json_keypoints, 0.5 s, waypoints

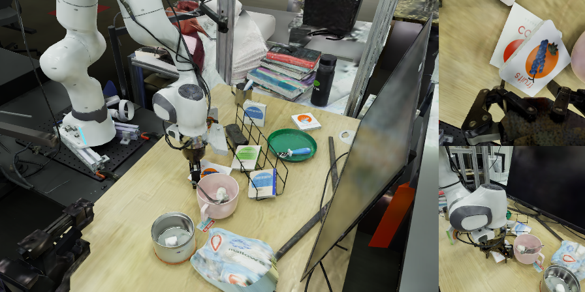R 451 -22 5, 0 0 -100, 57 -82 0, 89. Camera 901 -693 832, -36 67 -65, 88 47 0
{"arm": {"points": [450.7, -21.3, 124.8, 419.5, 23.1, 4.8, 481.5, -66.1, 4.9]}}

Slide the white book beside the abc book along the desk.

{"arm": {"points": [448.8, -7.6, 133.8, 417.9, 37.4, 14.0, 478.1, -53.0, 13.8]}}
